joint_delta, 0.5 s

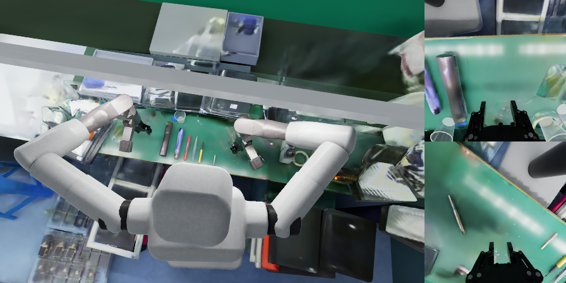R joints 101 40 -128 -110 -30 -45 49, 312 -160 51, -5 -1 -100, -45 89 1, 24. L joints -105 58 126 -97 33 -55 -45, 385 303 77, -1 0 -100, 13 99 0, 47. Camera -1 -39 1139, 31 1 -95, 3 -100 0

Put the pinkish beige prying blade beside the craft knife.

R508639506472269361368501 L500500500500500500500501
